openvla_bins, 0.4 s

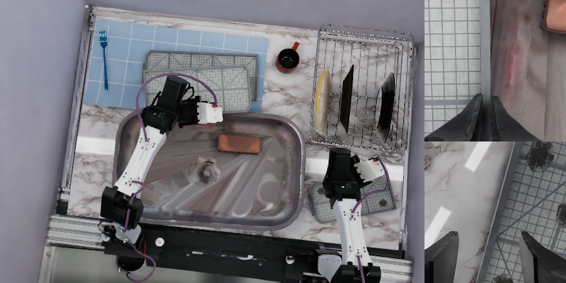R 428 107 1412, 59 -16 79, 44 88 -15, 43. L -38 -85 1365, 66 -4 75, 6 100 0, 7. Camera 1505, 0 -14 -99

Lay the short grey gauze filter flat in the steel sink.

132 130 135 126 132 144 126 127 75 149 129 128 124 0
